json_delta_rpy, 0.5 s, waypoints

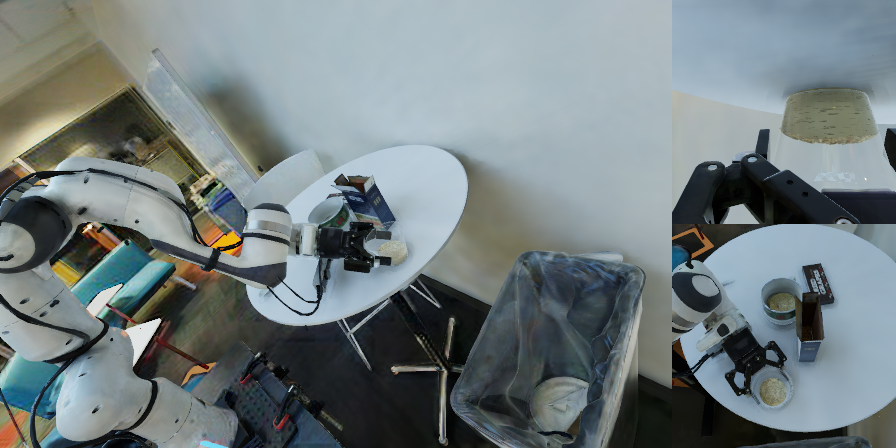R 573 -263 32, 49 -72 -50, 83 56 0, 81. Camera 239 -762 519, 39 77 -50, 60 -63 -50

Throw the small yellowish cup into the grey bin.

{"arm": {"position": {"x": 1.6, "y": -3.1, "z": 17.6}, "rotation": {"roll": -0.4, "pitch": 0.2, "yaw": 0.0}}}
